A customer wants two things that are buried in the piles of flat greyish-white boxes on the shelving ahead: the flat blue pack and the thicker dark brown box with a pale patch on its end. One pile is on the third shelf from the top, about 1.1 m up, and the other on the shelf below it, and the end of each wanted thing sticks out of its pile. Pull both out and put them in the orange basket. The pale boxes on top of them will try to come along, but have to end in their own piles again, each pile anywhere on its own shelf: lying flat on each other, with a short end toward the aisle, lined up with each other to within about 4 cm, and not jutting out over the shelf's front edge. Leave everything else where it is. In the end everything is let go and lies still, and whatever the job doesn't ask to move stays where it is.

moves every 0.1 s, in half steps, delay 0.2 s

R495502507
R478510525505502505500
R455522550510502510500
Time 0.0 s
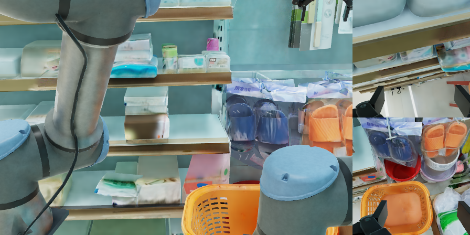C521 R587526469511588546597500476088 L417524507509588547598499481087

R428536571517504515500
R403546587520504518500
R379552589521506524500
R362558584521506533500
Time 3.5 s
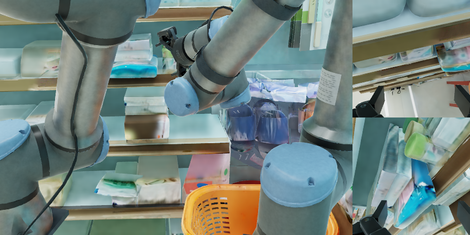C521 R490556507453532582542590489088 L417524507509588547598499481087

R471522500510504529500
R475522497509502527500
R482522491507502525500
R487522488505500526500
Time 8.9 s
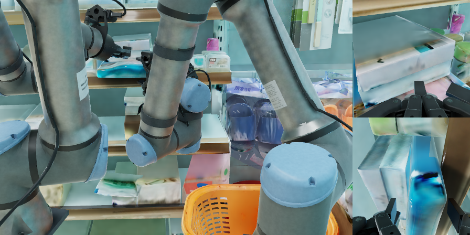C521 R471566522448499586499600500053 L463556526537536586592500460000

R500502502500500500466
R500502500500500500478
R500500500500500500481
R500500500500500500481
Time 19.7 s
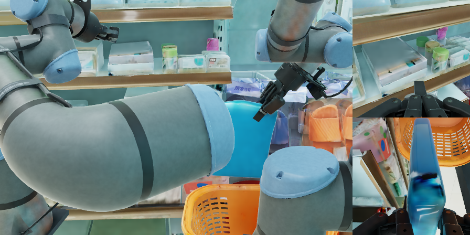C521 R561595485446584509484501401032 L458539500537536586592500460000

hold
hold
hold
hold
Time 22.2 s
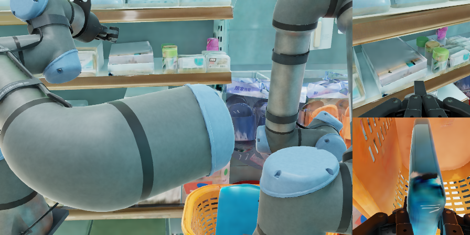C521 R566662488446584503482492402032 L458539500537536586592500460000

R500506502
R500506502
R500506502
R500506500
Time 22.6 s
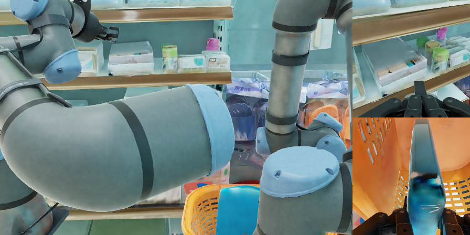C521 R566663488446584503482492402032 L458539500537536586592500460000

R500506500
R500506502
R500508502
R500506502
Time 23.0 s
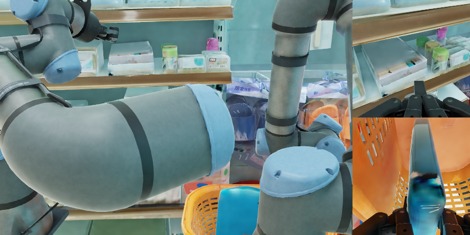C521 R565664487446584503482492402032 L458539500537536586592500460000

R500506500
R500506500
R500508500
R500506502
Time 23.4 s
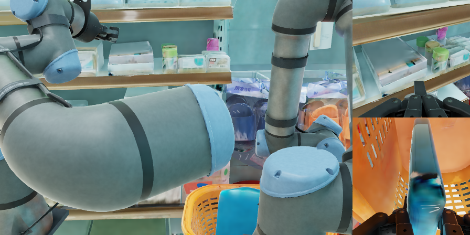C521 R566665488446584503482492402032 L458539500537536586592500460000

R500506502
R500506502
R500506500
R500506502
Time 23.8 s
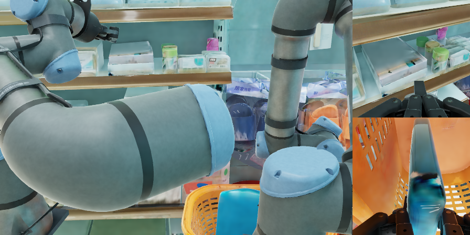C521 R566666488446584503482492402032 L458539500537536586592500460000

R500506502
R500506502
R500506500
R500506500
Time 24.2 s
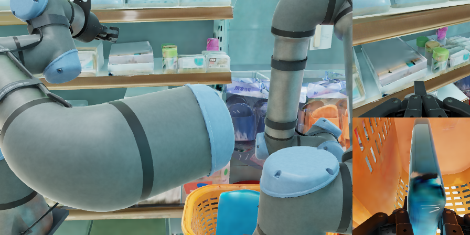C521 R566667488446584503482492402032 L458539500537536586592500460000

R500506500
R500506500
R500506502
R500508502
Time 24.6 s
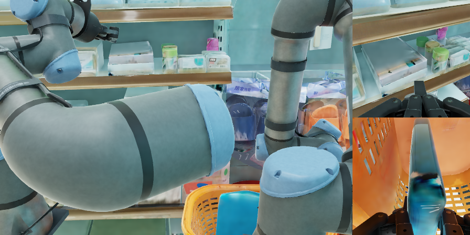C521 R565668487446584503482492402032 L458539500537536586592500460000

R500506502
R500506500
R500506502
R500506502
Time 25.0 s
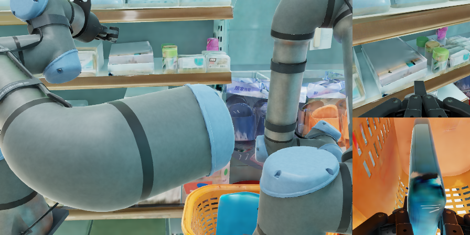C521 R566669488446584503482492402032 L458539500537536586592500460000

R500506502
R500506500
R500500500
R500500500
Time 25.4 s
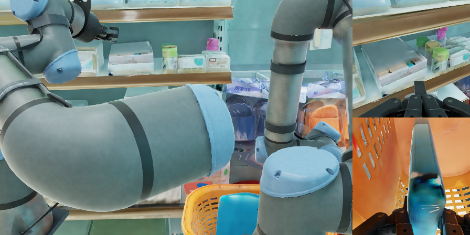C521 R565669488446584503482492402032 L458539500537536586592500460000

R500498498
hold
hold
hold
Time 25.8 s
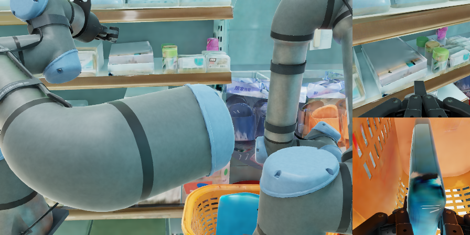C521 R565669488446584503482492402032 L458539500537536586592500460000

R500498502500500500515
R500498502500500500515
R500500502500500500515
R500500500500500500508
hold
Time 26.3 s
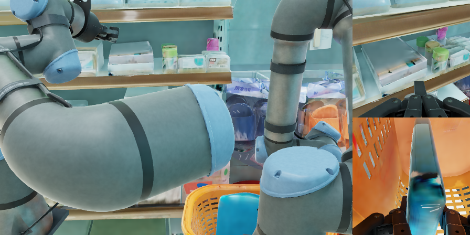C521 R565669488446584503482492402047 L458539500537536586592500460000

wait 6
R500484502
R501468504
R501438506
R501422506
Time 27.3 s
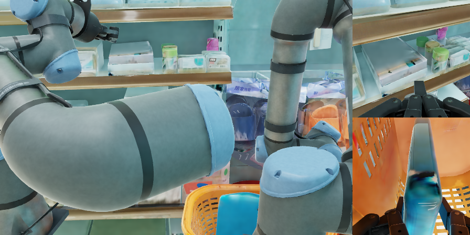C521 R565667488446584503482492402047 L458539500537536586592500460000

R477426509516498501500
R453444511533494500500
R433456513545492501508
R434454515545492501508
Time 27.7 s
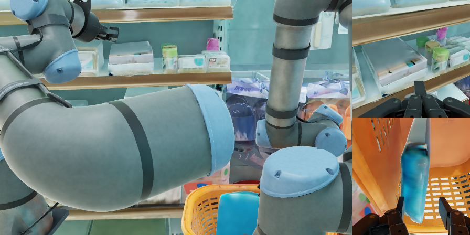C521 R562655489446583509484500401047 L458539500537536586592500460000

R434454515543492502512
R433456513543492500500
R434454515543492500507
R434456515543492502500
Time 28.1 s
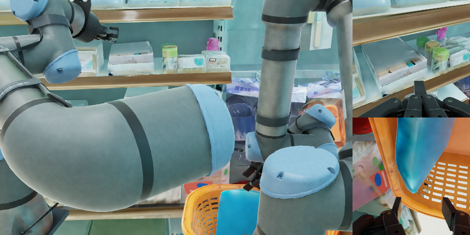C521 R550646492444578529489528405059 L458539500537536586592500460000

R434456517541492502507
R434456517543492502500
R434454519543492500508
R433454519543492500500
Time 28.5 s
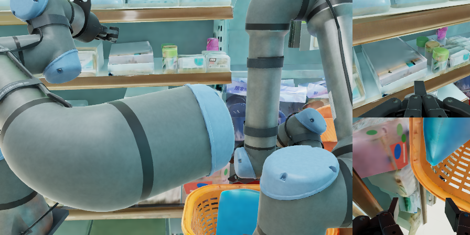C521 R538638495442567546493553415066 L458539500537536586592500460000

R433452521543492500507
R431452522543494502500
R433452523543494502507
R429452524543492502500
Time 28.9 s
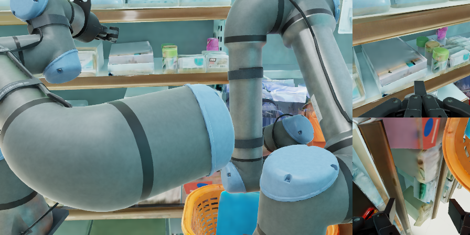C521 R526629499439552560497574433073 L458539500537536586592500460000

R432452526543492500508
R430450526543492500500
R430450528543492500507
R430450528545492499500
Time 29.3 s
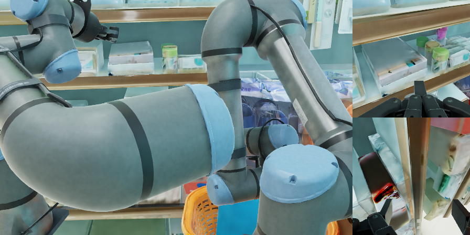C521 R514620504436534569499589455080 L458539500537536586592500460000

R431450530545492499507
R430448528543492500500
R455466519527496501500
R479486508512498500500
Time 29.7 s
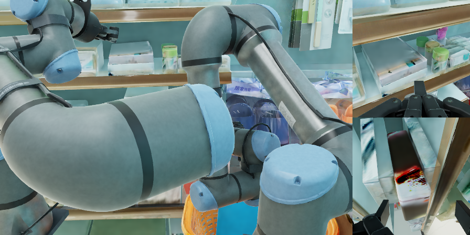C521 R501611509432514572500598481088 L458539500537536586592500460000

hold
hold
hold
hold
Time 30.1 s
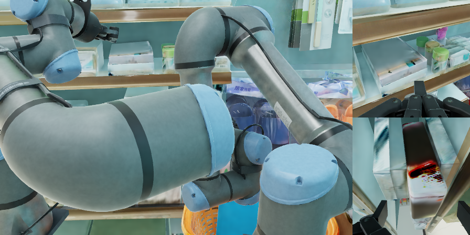C521 R498609510432511572501599486088 L458539500537536586592500460000

hold
L497506505498498500500
L494514509494498501500
L491526516490498500500
L490534520490498500500
L491540526488496500500
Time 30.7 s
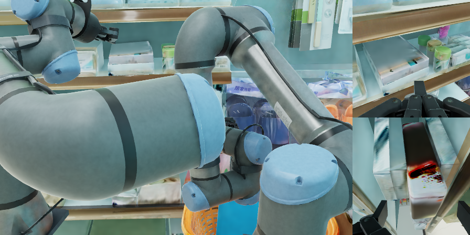C521 R498609510432511572501599486088 L457541501536538585592500461000

L494552530488494500500
L496560531486494501500
L500568533486492503500
L506572531486492503500
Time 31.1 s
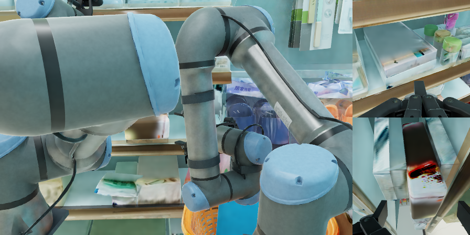C521 R498609510432511572501599486088 L456549507533544583593498465000

L514578528488490502500
L519582523490490502500
L526584517491490504500
L529584511493490504500
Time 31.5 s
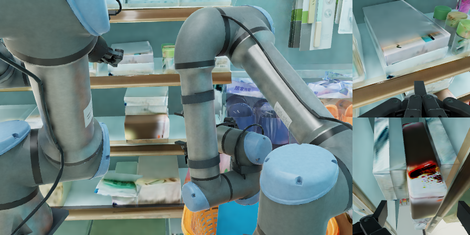C521 R498609510432511572501599486088 L457563512527551582595497470000

L531582504495490503500
L532578496496490503500
L532572488496490503500
L531564482498490502500
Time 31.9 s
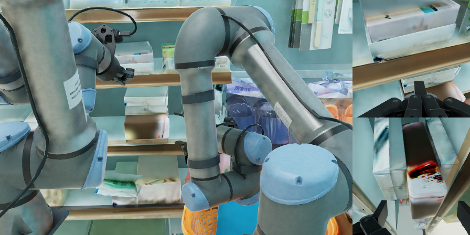C521 R498609510432511572501599486088 L462577513520554581597498477000

L528558478500490502500
L524550477502492502500
L520542476502494502500
L516532476502494500500
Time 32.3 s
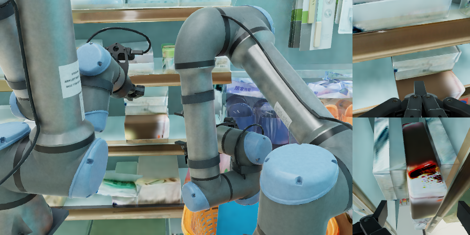C521 R498609510432511572501599486088 L467587510515554583599500483000

L513524481
L508516488
L503508495
hold
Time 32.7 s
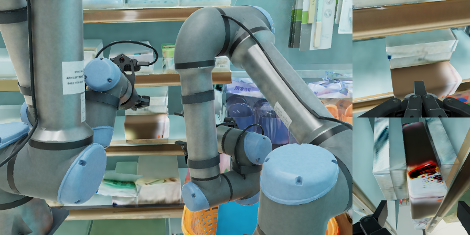C521 R498609510432511572501599486088 L469592507512554584599500486000

hold
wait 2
R497504507 L504504509
R492508512502500502500 L508506521502502498500
R487512519 L512508530
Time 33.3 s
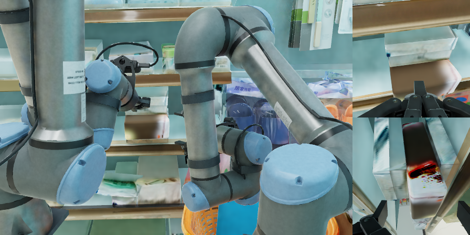C521 R498609510432511572501599486088 L469593507512554583599500486000

R485510517504498501500 L512508530504502497500
R485510519 L512508532
R485510517504498499500 L512508530502502498500
R487512519 L512508530501502496500
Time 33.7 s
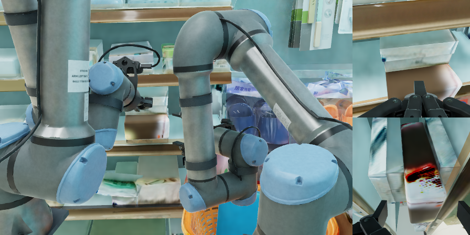C521 R496611513431509572500599488088 L472594512514552584599499485000

R483508520 L512510528504502497500
R480506522 L514512530506500499500
R476502523 L514514528
R476500523 L514514528506500499500
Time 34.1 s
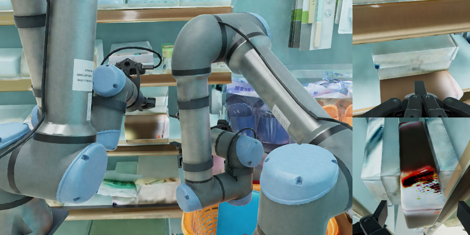C521 R493613517431508572501599489088 L474596517516550585599497483000

R476500523 L511512526
R476500523 L514514528506500499500
R478498523 L511514526
R480498520 L508516529
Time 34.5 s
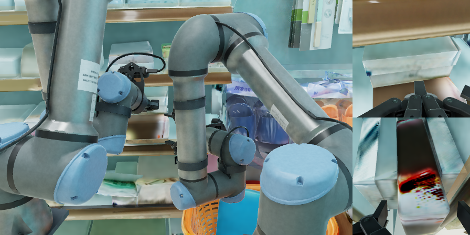C521 R489614521431509572501599489088 L476598522516548586599497483000

R486498513 L504510520
R489498508502500502487 L503512518
R491498506502500502487 L505514515
R493498505500500502460 L505512513
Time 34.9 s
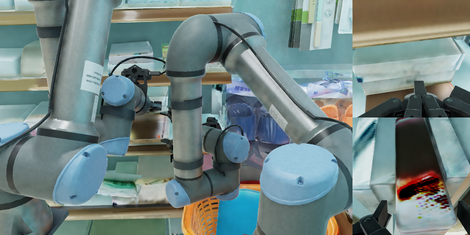C521 R487614524431508572501599489087 L477600525516547587599497483000

R496498503500500500466 L501506506
R500498500500500500467
R500496500500500500477
R500496500500500500477
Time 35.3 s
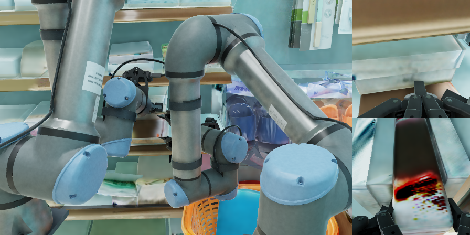C521 R486614524431508572500599489064 L478602527516547587599497483000

R500496500500500500477
hold
hold
hold
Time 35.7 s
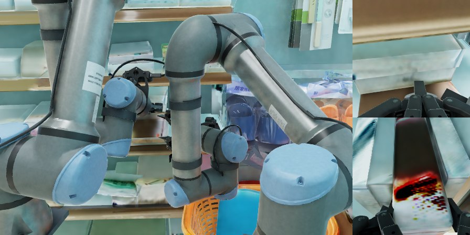C521 R486614524431508572500599489064 L478602527516547587599497483000

hold
L500500512
L500500522
R500498492 L500498531
R501496485 L500498529
R501496475 L500496518
R500494469 L500492508
R499494465 L500492500
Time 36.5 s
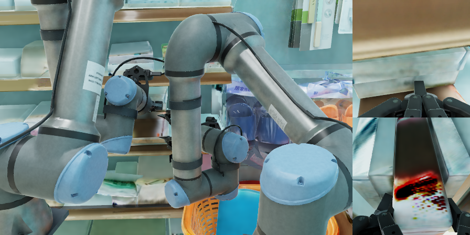C521 R486613522431508572500599490063 L478602532516547587599497483000

R498494472 L500492500
R498496472 L500494500
R500494471 L500494500
R499494465 L500494500
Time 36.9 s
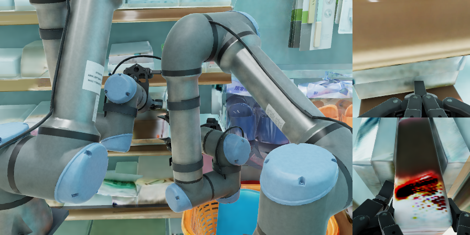C521 R486612517431508572501599489063 L478601532516547587599497483000

R500494467 L500494500
R500494478 L500494500
R502496479
R501494475
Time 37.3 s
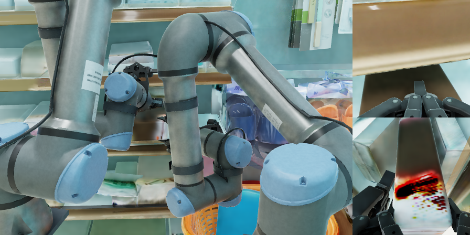C521 R487611511431508572501599489062 L478600532516547587599497483000

R500492467
R500494467
R500496480
R502498477
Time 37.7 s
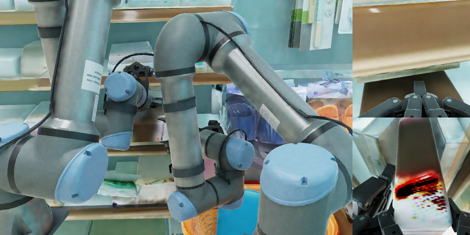C521 R487610507431508572501599490062 L478600532516547587599497483000

R501500475
R501498465
R502498467
R502498467
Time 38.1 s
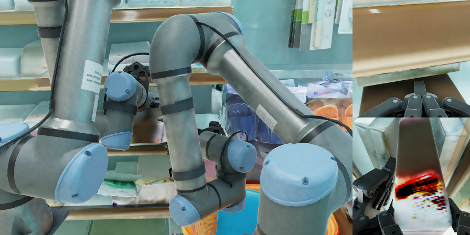C521 R487609502431508572500599490062 L478599532516547587599497483000

R502500469498498500490 L498494490
R504500471 L494488481
R506500470498496500490 L493482473
R506500470498496500490 L493482473
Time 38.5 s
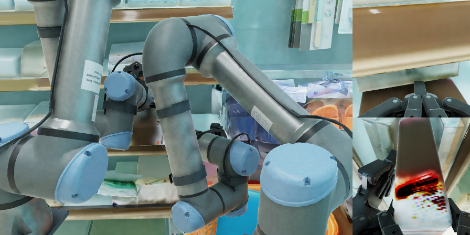C521 R488608497430508571500599489062 L477599531516547587599497483000

R506502476 L495484476
R507500476496496503490 L495486476
R509500476496494503490 L495484476
R513498471494492501490 L495482473
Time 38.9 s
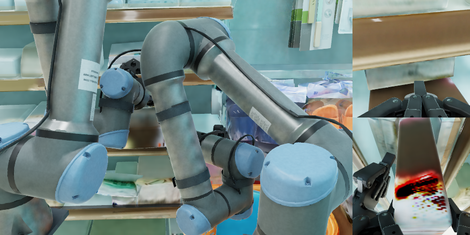C521 R489608492429508570500599488062 L476596527516547587599497483000

R513498473496492501490 L495482473
R512498477496494501490 L495486476
R512496479496494503490 L496486478
R514498477494494501490 L495484476
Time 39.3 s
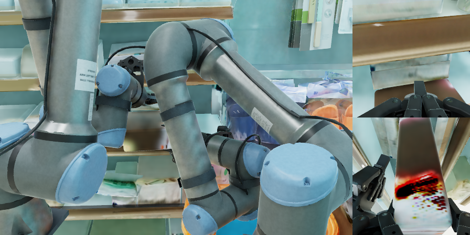C521 R491607487425509566499599486062 L475593522516547587599497483000

R516496476494492501490 L495482473
R514496477496490501490 L493482473
R513496481496492501490 L496486478
R511490486491492498490 L497488482500500500540
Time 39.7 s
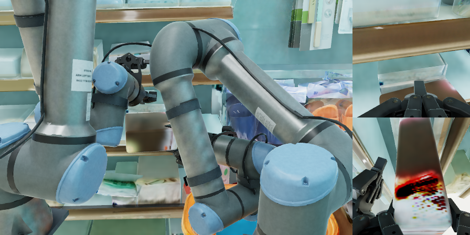C521 R493606483422510562499599483062 L474590517516547587599497483000

R512482487487490496490 L499490486500500500540
R512474489485488495490 L499490486500500500540
R512474487485486497490 L501492485500500498540
R509480492489490496490 L500494490500500498540
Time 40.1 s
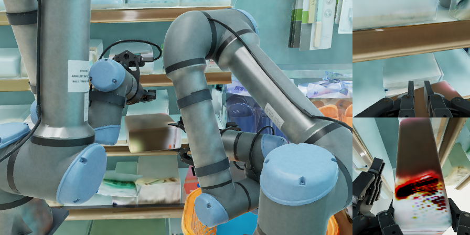C521 R496603481419515556502597477062 L473588515516547587599498483028

R511482492489492496490 L500494490500500500540
R512482489487492494490 L500492490500500500533
R516476489482488493490 L499490486500500500520
R516474489482488493490 L499490486500500500507
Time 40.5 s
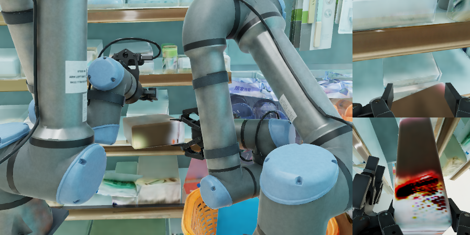C521 R497599479416521550506595470062 L473586513516547587599497484080

R509482492489492496490 L500494490
R510484490489494496490 L500494490
R512486489486492493490 L500494488
R518476486482490491490 L501490484
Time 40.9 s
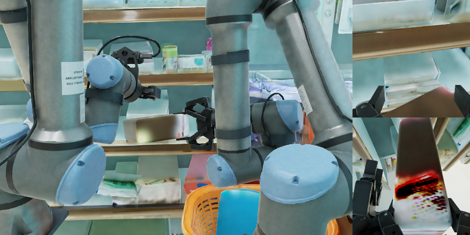C521 R499596477414528543511592463062 L473585511516547587599497484087

R516476487484490491490 L499490484
R518478486482492491490 L499490486
R517480484482494489490 L499490486
R517482484482494489490 L499492486
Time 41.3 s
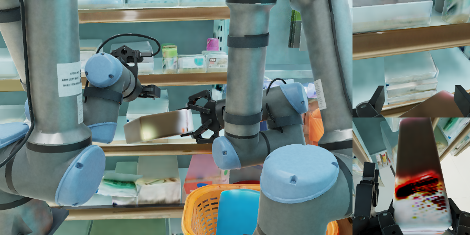C521 R503591475414537535519587454062 L473583508516547587599497484087

R516484487486494491490 L499492486
R511490492491496494490 L500494490
R511490494491498494490 L500494492
R511492492489500494490 L500494492
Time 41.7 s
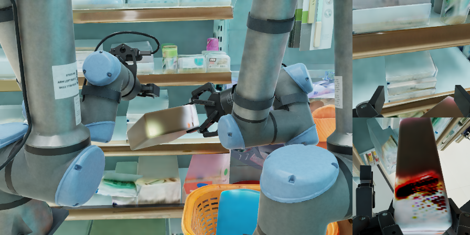C521 R506588472415545528525581447062 L473582506516547587599497484087

R513490491486498493490 L500494490
R511492492489498494490 L500494490
R509492494491498494490 L500496492
R509492494491500494490 L500496492
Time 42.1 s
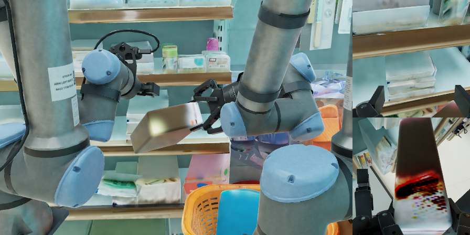C521 R507587471417550523529576441062 L473581504516547587599497484087

R509494494491500494490 L501496494
R505496497495500497490 L499496496
R505498497495500497490 L499498496
R505498497 L499498494
